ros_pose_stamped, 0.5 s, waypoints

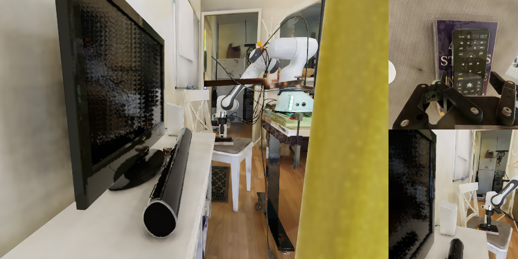R 345 -423 -98, -2 20 -98, 4 98 20, 78. Camera 403 1216 319, 10 -97 -21, -99 -10 0
pose: {position: {x: 0.3451, y: -0.4230, z: -0.0977}, orientation: {x: -0.017, y: -0.994, z: -0.103, w: 0.013}}
gripper: {position: 0.0779}

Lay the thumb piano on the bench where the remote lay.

pose: {position: {x: 0.3596, y: -0.3810, z: -0.0169}, orientation: {x: -0.018, y: -0.995, z: -0.102, w: 0.013}}
gripper: {position: 0.0781}
